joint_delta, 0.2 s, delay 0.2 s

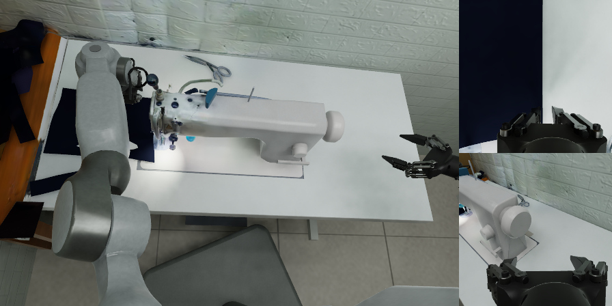R joints 83 -74 -86 115 5 -30 -78, 291 -453 198, 75 31 -59, 36 -93 -4, 89. L joints -2 -90 11 -13 -125 21 -52, 728 71 28, 29 -24 -93, 84 -40 37, 20. Camera 211 144 865, 28 -27 -92, -39 -91 15

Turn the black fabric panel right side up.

L486485565553452508541499
